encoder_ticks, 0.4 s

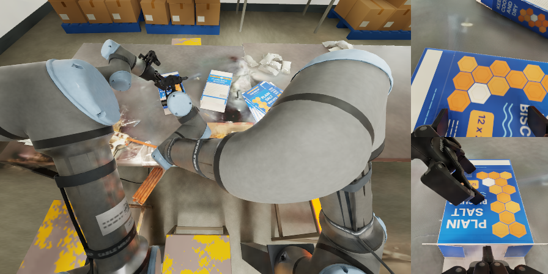R joints -41 -131 -97 1 66 23, 691 130 82, 71 21 -67, 28 -96 0, 0. L joints -78 -137 -74 -48 54 72, 830 186 58, 27 -55 -79, -89 -45 0, 87. Camera 132 -2 655, 51 -2 -86, -2 -100 1
1587,559,940,2061,2803,2311,0,1166,487,1208,1500,2659,2866,87

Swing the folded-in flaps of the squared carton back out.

1583,501,950,2109,2806,2308,0,1166,487,1208,1500,2659,2866,87
